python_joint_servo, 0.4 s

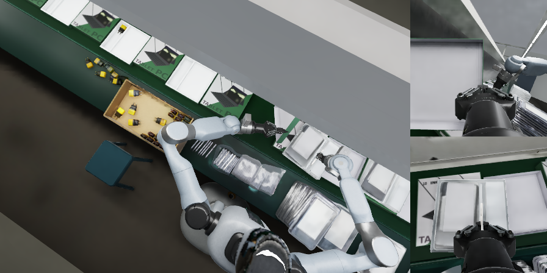R joints -145 -45 104 85 154 -37 61, 593 -247 109, 26 -3 -97, -13 -99 0, 8. L joints 141 37 -82 -95 -110 -22 33, 569 23 282, 42 -91 -1, -86 -40 31, 2. Camera 137 264 1368, 17 10 -98, 53 -85 0
right.servo_j([-2.530, -0.778, 1.821, 1.492, 2.680, -0.638, 1.070])
right.gripper.move(0.008)
left.servo_j([2.459, 0.653, -1.430, -1.655, -1.919, -0.390, 0.575])
left.gripper.move(0.002)

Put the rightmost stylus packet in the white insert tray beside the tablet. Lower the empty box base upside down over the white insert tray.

right.servo_j([-2.508, -0.782, 1.790, 1.490, 2.687, -0.631, 1.052])
right.gripper.move(0.000)
left.servo_j([2.465, 0.655, -1.436, -1.656, -1.928, -0.396, 0.576])
left.gripper.move(0.000)
